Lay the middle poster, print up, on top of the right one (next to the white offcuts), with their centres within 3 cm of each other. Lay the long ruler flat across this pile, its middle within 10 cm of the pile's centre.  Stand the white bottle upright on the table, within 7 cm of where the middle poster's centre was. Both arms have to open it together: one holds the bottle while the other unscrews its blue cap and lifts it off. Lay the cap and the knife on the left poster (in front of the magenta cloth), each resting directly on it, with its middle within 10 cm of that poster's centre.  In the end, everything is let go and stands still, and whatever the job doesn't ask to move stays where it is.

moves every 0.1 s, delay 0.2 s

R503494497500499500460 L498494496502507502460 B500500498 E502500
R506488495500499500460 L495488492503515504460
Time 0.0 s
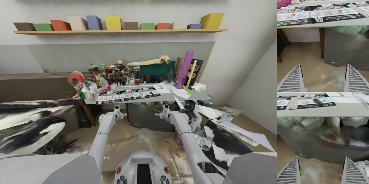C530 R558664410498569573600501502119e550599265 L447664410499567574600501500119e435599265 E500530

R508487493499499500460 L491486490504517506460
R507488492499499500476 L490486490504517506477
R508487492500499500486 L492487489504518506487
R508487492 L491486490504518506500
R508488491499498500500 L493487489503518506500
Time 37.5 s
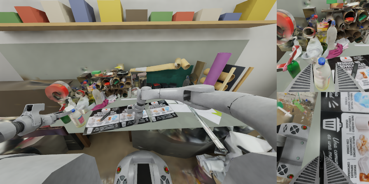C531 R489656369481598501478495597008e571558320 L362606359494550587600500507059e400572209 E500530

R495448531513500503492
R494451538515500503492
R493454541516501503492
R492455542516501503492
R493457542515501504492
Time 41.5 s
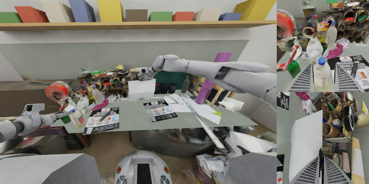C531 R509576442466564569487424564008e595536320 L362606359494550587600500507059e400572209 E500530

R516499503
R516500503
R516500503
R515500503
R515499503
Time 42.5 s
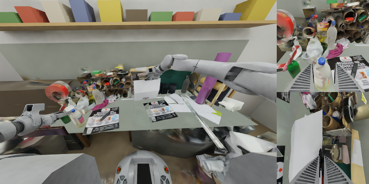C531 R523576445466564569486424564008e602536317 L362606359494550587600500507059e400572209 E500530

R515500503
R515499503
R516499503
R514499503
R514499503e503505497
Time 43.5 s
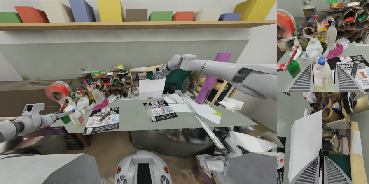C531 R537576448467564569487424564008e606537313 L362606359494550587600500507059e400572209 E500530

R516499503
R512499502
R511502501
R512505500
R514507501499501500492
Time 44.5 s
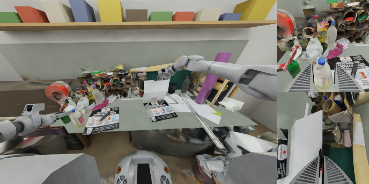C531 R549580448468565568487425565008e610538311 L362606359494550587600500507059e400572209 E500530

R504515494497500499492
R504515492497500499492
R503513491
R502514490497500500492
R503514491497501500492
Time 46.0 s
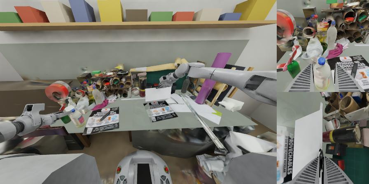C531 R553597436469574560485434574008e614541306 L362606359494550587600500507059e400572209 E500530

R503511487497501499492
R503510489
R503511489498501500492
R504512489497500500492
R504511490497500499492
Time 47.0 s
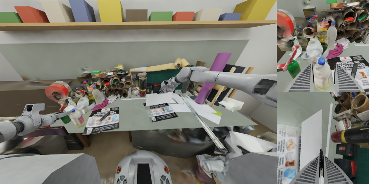C531 R555607425470579554484440579008e618542301 L362606359494550587600500507059e400572209 E500530

R503511488497501499492
R503511488497501499492
R504512488496500499492
R504512488496500500492
R503511488497500500492
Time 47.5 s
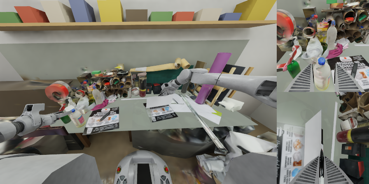C531 R556612419471582550484444581008e619543299 L362606359494550587600500507059e400572209 E500530

R503512487497500499492
R502511487497501499492
R503510490497501499492
R504509488496501499492
R504507486496500499492
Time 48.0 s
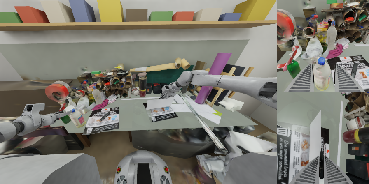C531 R557617414472584546483449584008e621543297 L362606359494550587600500507059e400572209 E500530

R504506486496500500492
R504505486497501500492
R503505486497500499492
R504506485496500499492
R504505486496501499492
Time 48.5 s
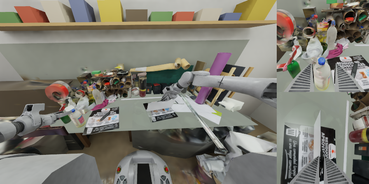C531 R558620407473587541482454587008e622543296 L362606359494550587600500507059e400572209 E500530

R503502491
R503502491498501499492
R503503487497500499492
R504503486496500500492
R504502486496501500492
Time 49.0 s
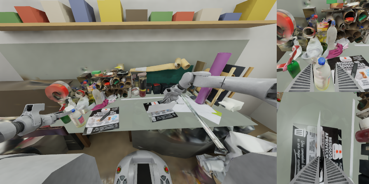C531 R560622401474590536482459589008e623543294 L362606359494550587600500507059e400572209 E500530

R503502486497500499492
R503503486497500499492
R504503486497501499492
R504503487497501499492
R504504488497501499492
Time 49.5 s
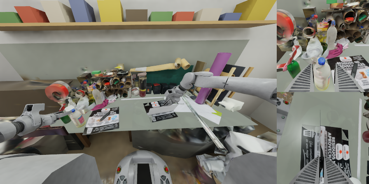C531 R561624393475592530481465592008e624542292 L362606359494550587600500507059e400572209 E500530

R504505487497501499492
R504506487496500499492
R504507487496500500492
R503506487497501500492
R503507486497501499492
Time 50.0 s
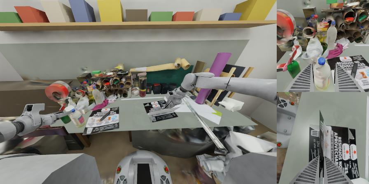C531 R563626387477594525481470594008e625542291 L362606359494550587600500507059e400572209 E500530

R503506489497500499492
R503509492
R502512492498500499492
R502514492497500499492
R501514494
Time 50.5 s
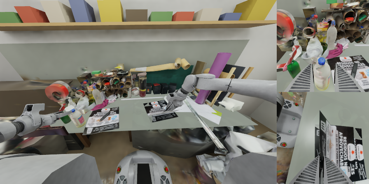C531 R564630382477595521481475595008e626542289 L362606359494550587600500507059e400572209 E500530

R502512495
R501513498499500500492
R500514500498500500492
R499516502
R499516502499500499492
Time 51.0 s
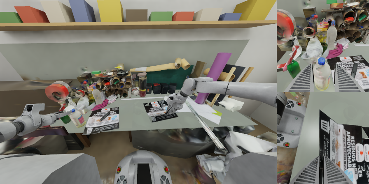C531 R565636379478596518481478596008e625544289 L362606359494550587600500507059e400572209 E500530

R499516501
R499515502499500500492
R500516502
R500513502499500500492
R499513502e495500507
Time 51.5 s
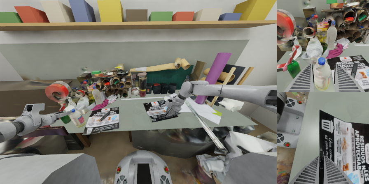C531 R564643380478596515481480596008e623547292 L362606359494550587600500507059e400572209 E500530

R498513504499500499492e494501509
R497509510
R497511508500500500492
R498514506
R498515506499500500492
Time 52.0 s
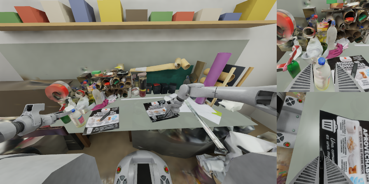C531 R564650381479597513481482597008e621548295 L362606359494550587600500507059e400572209 E500530

R499514505
R499514502
R499515501
R499510500
R499504500
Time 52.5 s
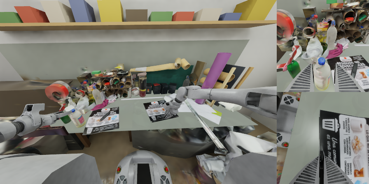C531 R564657383479597512481483597008e618551297 L362606359494550587600500507059e400572209 E500530

R500501501500500500522
R500501501500500500522
R500501500500500499517
hold
hold
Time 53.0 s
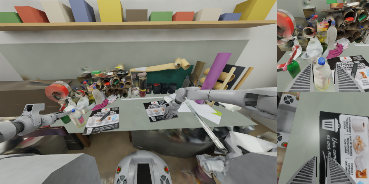C531 R564658384479597512481484597027e617552298 L362606359494550587600500507059e400572209 E500530

hold
hold
R504486498500500500526
R507471496500500500526
R509462498500501500538
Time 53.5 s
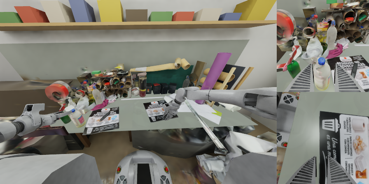C531 R564658383479597512481484597035e617551297 L362606359494550587600500507059e400572209 E500530

R508460499501501501527
R505475501501500501513
R503490502
R499497501
R499497501
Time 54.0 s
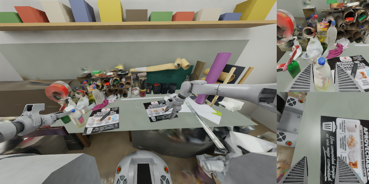C531 R567645381479597512481484597078e622546295 L362606359494550587600500507059e400572209 E500530

R499497501
R499498500
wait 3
R499500500e500500500
R499500501500503502500e500499500
R498501503499506504500e501498499
R501502505499509506500e502497498
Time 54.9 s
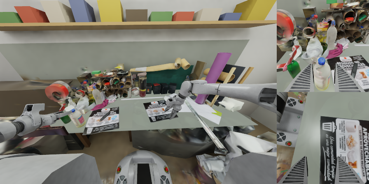C531 R566644381478597512481484597078e622546294 L362606359494550587600500507059e400572209 E500530

R503502509500512507500e503497496
R506501513500515508500e504496495
R510501516500518510500e504495495
R515499520500520510500e505494494
R520497525501522510500e505494494
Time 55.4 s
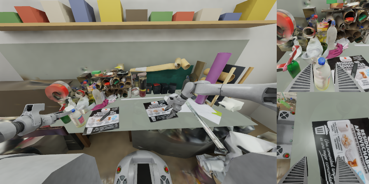C531 R565645385466592517507485599078e623544293 L362606359494550587600500507059e400572209 E500530

R527496528502525510500e505494493
R536496530502527509500e506494492
R546496531501529508500e505494492
R555497529501530507500e505494492
R562498526501531506500e506494491
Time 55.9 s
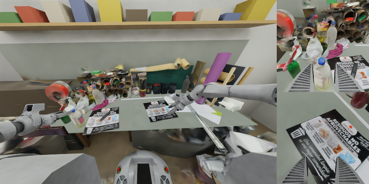C531 R575643398459585533547489588078e626541289 L362606359494550587600500507059e400572209 E500530

R568498523501531505500e505494491
R573499517501531504500e505495491
R576500511501531503500e505495490
R576502504500529503500e504496491
R573502498499527502500e504496492
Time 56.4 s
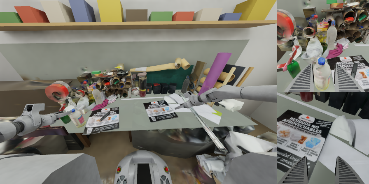C531 R606641410474580554587496549078e628539285 L362606359494550587600500507059e400572209 E500530

R568503494499525501500e503497493
R561503490499522501500e503497493
R553504487498519501500e502498494
R543502488499515501500e502498496
R532504488498511500500e501498496
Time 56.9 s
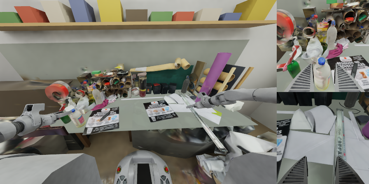C531 R639642409495580560600501506078e630537281 L362606359494550587600500507059e400572209 E500530

R521500494499507499500e501499498
R509501496e500500499
R504502497
R502503497
R502503497
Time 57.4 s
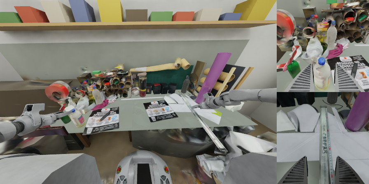C531 R650642407503580560600502493078e631537280 L362606359494550587600500507059e400572209 E500530

R502503497
R502503496
R502503497
R501502498
hold
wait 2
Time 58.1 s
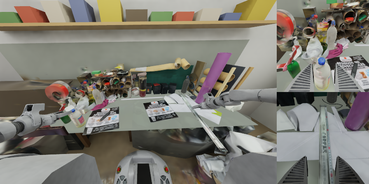C531 R650643406503581559600501492078e630537280 L362606359494550587600500507059e400572210 E500530

hold
R501505503 L499503505
R502510506 L498506509
R501512508 L495505512
R501512509501498501500 L495504513
R501512509 L495504512
R502511508 L495503512
R500510508 L495503511
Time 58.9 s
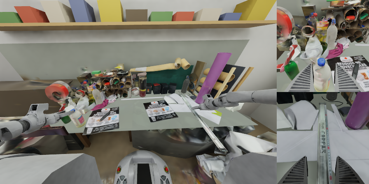C531 R652649408503581559600502493078e628539284 L362609363495550586600499506059e399573213 E500530

R500509508 L495502510
R499507506 L496502508
R499506505 L497502508
R499506505 L497502508
R498506505 L496501507
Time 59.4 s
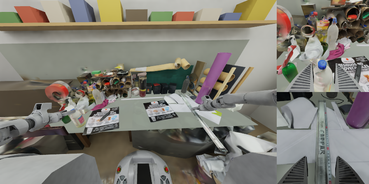C531 R653653411503581559600502493078e625543289 L361612367495550586600499506059e397573217 E500530

R498505505 L496501507
R498504505 L497501506
R498503504 L497501506
R498502504 L497501505
R498501503 L498501505
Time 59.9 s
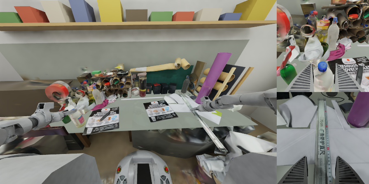C531 R654657412503581559600502493078e623546291 L360613370495550586600499506059e396574219 E500530

R498501503 L498501505
R498500503 L497501505
R498500503 L497500505
R498500503 L498500505
R498501503 L498501505
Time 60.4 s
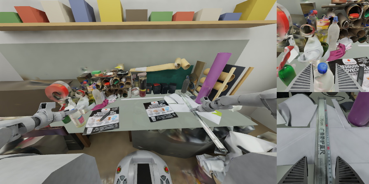C531 R653658412503581559600501493078e622547292 L360615373495550586600499506059e396574221 E500530

R498500503 L497501505
R498500502 L497501505
R498500502 L497501505
R498500503 L497500504
R498499503 L498499502
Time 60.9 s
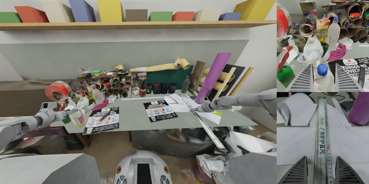C531 R653659412503581559600501493078e622548292 L360616374495550586600499506059e396574223 E500530

R498498503501499500460 L498499501501499500460
R498498503501499500460 L498499501501499500460
R498498502501499500460 L499498501500500501460
R499499501500500500460 L499498501500500501472
R500499501500500500460 L499499500500500500472
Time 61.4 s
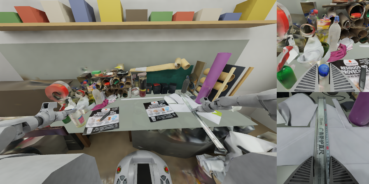C531 R653659413503581559600502494043e622548292 L359616375494550587600499507029e396575223 E500530

R500499501500500500460 L500499500500500500472
hold
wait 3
R500486500 L500486500
R500472500 L500472500
R503464501 L507465503501502500490
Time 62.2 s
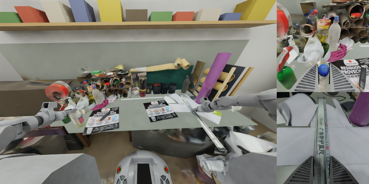C531 R653658413502581559600502494043e622547292 L359615375494550586600499507029e395574224 E500530

R503464501 L513466504500504500490
R498464501501499500490 L525467507500508500490
R494464501501497500490 L534466509500510500490
R484464502500492500490 L543466511500513500490
R475465503500489500490 L548465513501515500490
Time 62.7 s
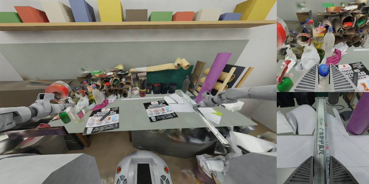C531 R651642413501581559600502496043e627538288 L366599377500550587600499500029e391570226 E500530

R464464504501486500490 L550465513501515500490
R458464504501483500490 L551466513500515500490
R454463504501482501490 L551466513500516500490
R455464504501481500490 L549464513500516501490e485468521
R469479504501487500490 L533480509500510501490e490476513
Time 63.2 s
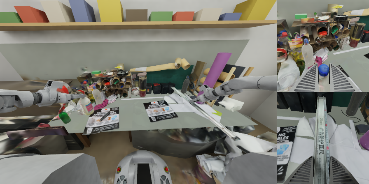C531 R633624413485581557597502523043e629530285 L393581383525549583596499472029e384560234 E500530

R483495503500494500490 L519495506501506501490
R488504500500495500490e498495504 L513505504500504500490
R488505500500495500490 L514505503500504499490
R487497506502495500490 L514504503500505499490
R486499505501495500490 L515503504501505500490
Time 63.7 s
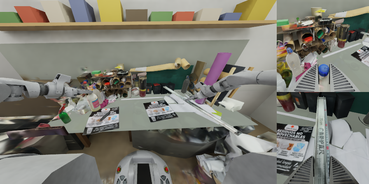C531 R623621412477581553593502537043e629527286 L404577386534550580592500461029e381553239 E500530

R488504502500495500490 L514503504501504500490
R491505501500496500490 L511502503500503500490
R491505500500496500490 L511501503500504500490e498494504
R489505500500496499490 L513502504501505500490
R488506500501496499490 L515503504501505499490
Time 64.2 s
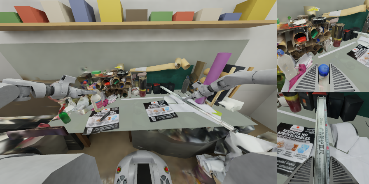C531 R617621414472581552590502544043e628526289 L410579388539550577589500455029e381552241 E500530

R488506500501495500490 L515504503500504499490
R489506500500495500490 L514502504500504500490
R489506500500495500490 L515502504501505500490
R488506501500495500490 L515502504501505499490
R490505501500496500490 L510502503501503500490
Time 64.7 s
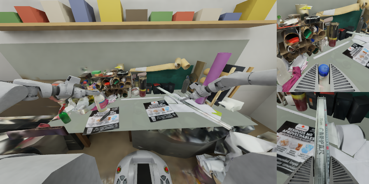C531 R611623414469581550586502551043e627527290 L417582389545550574585499448029e380550244 E500530

R490504501500496500490 L510501503501503500490
R489504501500496500490 L513503504500504500490
R488504501501495500490 L514503504500505500490
R487504501501495500490 L514500504501505500490
R487505501500495500490 L514501504501504499490
